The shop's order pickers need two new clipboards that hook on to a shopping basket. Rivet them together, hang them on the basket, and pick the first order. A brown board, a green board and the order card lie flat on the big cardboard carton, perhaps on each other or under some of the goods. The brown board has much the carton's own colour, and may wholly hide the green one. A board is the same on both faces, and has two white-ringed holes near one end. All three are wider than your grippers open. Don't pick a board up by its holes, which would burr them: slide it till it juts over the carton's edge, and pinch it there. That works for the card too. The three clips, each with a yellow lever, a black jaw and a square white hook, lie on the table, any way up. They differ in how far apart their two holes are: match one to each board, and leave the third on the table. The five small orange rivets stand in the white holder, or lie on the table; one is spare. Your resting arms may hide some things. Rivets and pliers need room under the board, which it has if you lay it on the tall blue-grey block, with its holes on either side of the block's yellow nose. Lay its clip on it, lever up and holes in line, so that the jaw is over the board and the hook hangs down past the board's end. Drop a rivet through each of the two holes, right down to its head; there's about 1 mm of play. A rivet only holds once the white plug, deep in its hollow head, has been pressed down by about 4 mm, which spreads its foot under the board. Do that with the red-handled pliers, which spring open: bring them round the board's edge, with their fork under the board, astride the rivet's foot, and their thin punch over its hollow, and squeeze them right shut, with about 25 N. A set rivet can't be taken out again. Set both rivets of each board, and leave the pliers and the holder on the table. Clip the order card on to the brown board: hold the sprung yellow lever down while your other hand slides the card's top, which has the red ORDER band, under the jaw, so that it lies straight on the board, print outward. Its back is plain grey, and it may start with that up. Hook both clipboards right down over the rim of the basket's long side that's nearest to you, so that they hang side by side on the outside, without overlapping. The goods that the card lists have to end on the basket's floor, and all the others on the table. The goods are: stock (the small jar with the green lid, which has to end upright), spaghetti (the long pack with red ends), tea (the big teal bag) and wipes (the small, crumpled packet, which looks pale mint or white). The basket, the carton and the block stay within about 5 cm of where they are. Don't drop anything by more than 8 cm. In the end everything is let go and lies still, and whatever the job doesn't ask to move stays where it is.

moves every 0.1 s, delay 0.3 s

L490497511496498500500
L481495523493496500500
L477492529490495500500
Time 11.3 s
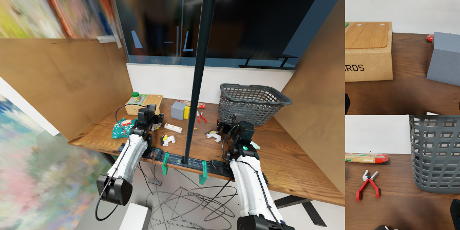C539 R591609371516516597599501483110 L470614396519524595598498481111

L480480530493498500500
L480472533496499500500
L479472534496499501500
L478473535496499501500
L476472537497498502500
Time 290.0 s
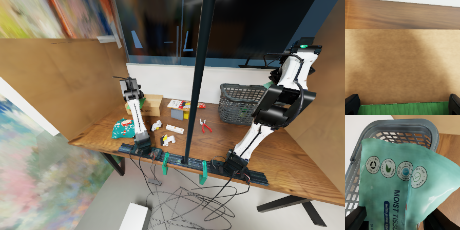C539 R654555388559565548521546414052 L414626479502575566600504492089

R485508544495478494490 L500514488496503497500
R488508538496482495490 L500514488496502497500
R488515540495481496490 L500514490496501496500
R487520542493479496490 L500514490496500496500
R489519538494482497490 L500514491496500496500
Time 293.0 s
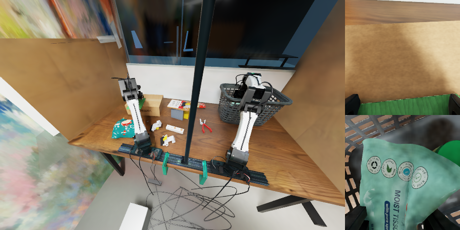C539 R640613432517593533585502447052 L414625477507574567599503487089

R488547494487494507490 L499512497496498499500
R488544495489495506490 L499512497496498499500
R490541498492496505490 L499512497497498499500
R490535497493496504490 L499512497496498499500
R490538495492497505490 L499512496496498499500
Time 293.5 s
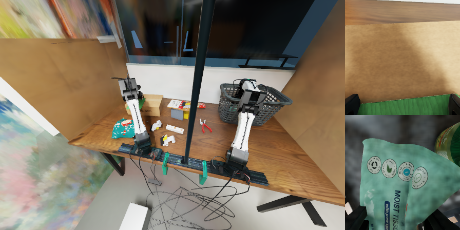C539 R638627429511598519587500451052 L414625477507574567599503487089

R490541494492497505490 L499512497496498499500
R490542494492497505490 L499512497496498499500
R491537495493497504490 L499512497496498499500
R492533498495497503490 L499512497496498499500
R494532501496498503490 L499512497497498499500
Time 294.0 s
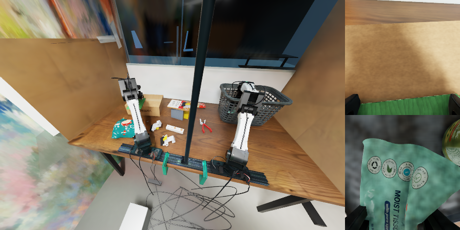C539 R637632428509598515588499452052 L414625477507574567599503487089

R494532502497498503490 L499512497497498499500
R495531504498498502490 L499512496496498499500
R493530501497498503490 L499512496496498499500
R492529497495498503490 L499512497496498499500
R491528497495498503490 L499512497496498499500
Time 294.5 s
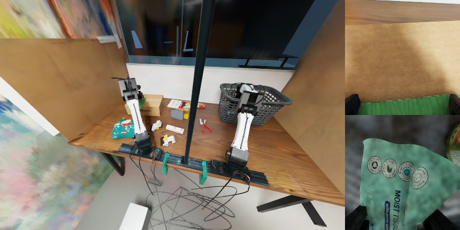C539 R638635430510598516588499453052 L414625477507574567599503487089

R491527497495498503490 L499512497496498499500
R491527497495498504490 L499512497496498499500
R492526497495498504490 L499512497496498499500
R493523497496498503490 L499512497496498499500
R494515498497499503490 L499512497496498499500
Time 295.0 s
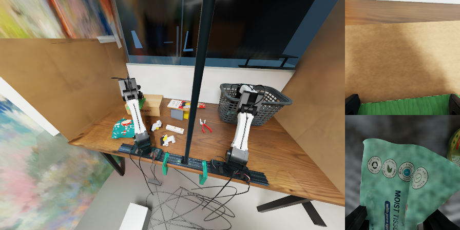C539 R638636430510598517588499453052 L414625477507574567599503487089

R496506500 L499512497496498499500
R498500501 L499512497496498499500
R499496502 L499512497496498499500
R499496502 L499512497496498499500
R500496502 L499512497496498499500
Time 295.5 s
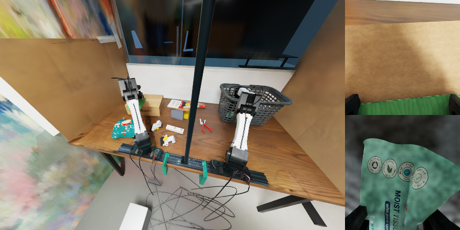C539 R636644429508599512589499454052 L414625477507574567599503487089

R501496503 L499512497496498499500
R501496503 L499512497496498499500
R501497502 L499512497496498499500
L499512497496498499500
L499512497496498499500
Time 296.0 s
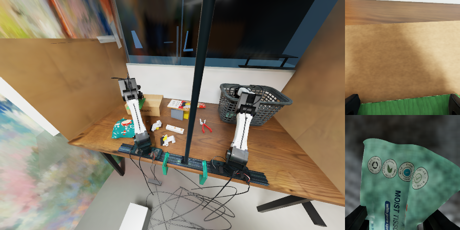C539 R636643429507599512589499454052 L414625477507574567599503487089

L499511497496498499500
R500501500500500500527 L499512497496498499500
R500501500500500500527 L499512497496498499500
R500501499500500500522 L499512497496498499500
L499512497496498499500
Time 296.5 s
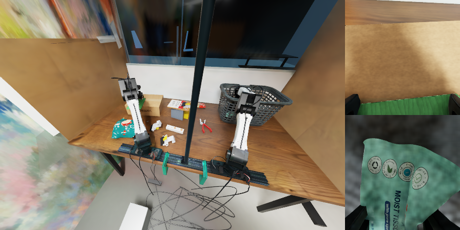C539 R636642429507599513589499454054 L414625477507574567599503487089

L499512497496498499500
L499512497496498499500
L499511497497498499500
R500487499501500500500 L499496498496498499500
R499472499501500499500 L499480499496498499500
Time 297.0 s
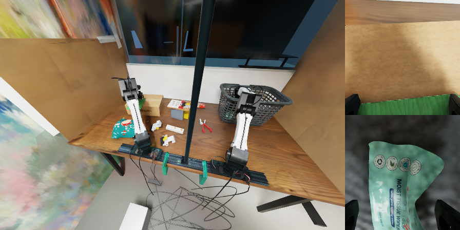C539 R636642429507599513589499454078 L414625477507574567599503487089

R499454503505501496500 L501468495500495497500
R502439512512501493500 L501458497508492497500
R501434513515502491500 L503456491513488495500
R501426514517502490500 L505453486516486494500
R501433511516503490500 L506454487516487494500
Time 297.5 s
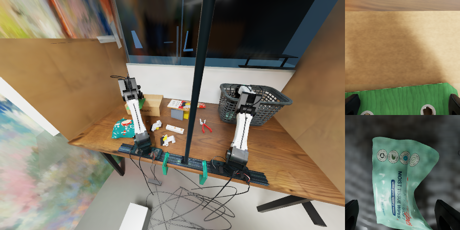C539 R635638429507599512589500454078 L416625472509579561599497489089

R501441508513503491500 L508457486515487493500
R501447505512504491500 L508461485516487492500
R502453504510504492500 L508464487515488492500
R502446505512504491500 L507464487515487491500
R502441505513504490500 L507464487516486491500
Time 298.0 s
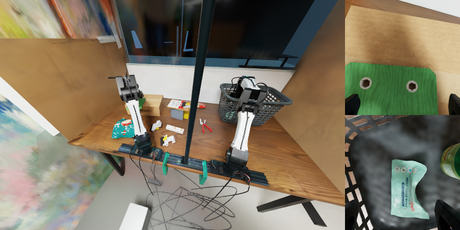C539 R635618434515594530589500454078 L419618464504570571599489505089

R503440506514504490500 L506466488514487492500
R502434507516504489500 L505467489514486492500
R501430507517504489500 L505468490516486493500
R500435505515503490500 L505471491514487494500
R494435504515502491500 L506473491514486493500
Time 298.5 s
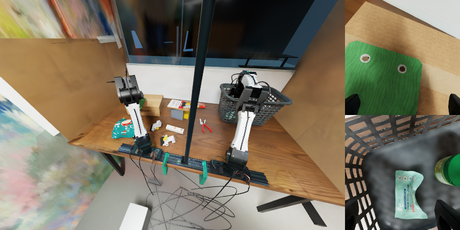C539 R634606437522589539588499452078 L422613455500560580595475519089

R489436503514501492500 L506472491515485492500
R487440501513501493500 L508473493514487493500
R481441499513501494500 L508474493515487493500
R476444497512500495500 L507474493516486493500
R477448496511500496500 L507476493514487493500
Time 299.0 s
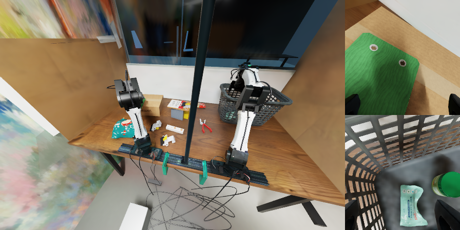C539 R631591441529581552588499453078 L424611448491550586587462531089

R471455497510500499500 L506476493514486492481
R467463496508500502500 L505475493516485492481
R468468496507501503500 L505476494515486493490
R465471495507501504500 L504478493515485493500
R463472495507501506500 L504478493516485493500
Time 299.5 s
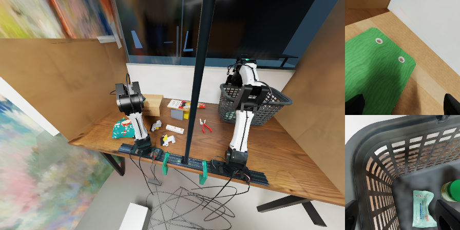C539 R620580443527576560590501457078 L427610442481541589576449539076

R466475493506501506500 L503478493515486493500
R463480492504500507500 L502479493515485492500
R461482491503500508500 L503479492517484492500
R464482491503499507500 L503479493516485493500
R463484493503499507500 L502482492515484492500
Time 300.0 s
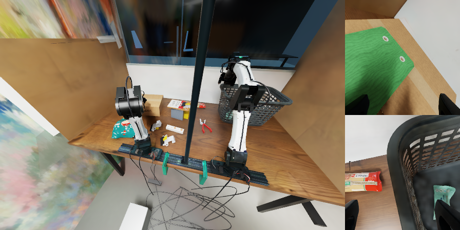C539 R605577444521576562591508460078 L430610437470533590564437544070

R462486493502499507500 L501481492516483492500
R465487492502500507500 L501481493516485492500
R465492494501500507500 L500483492516484492500
R466499494499500506500 L501485492517483491500
R470502494498500506500 L501486494516485492500
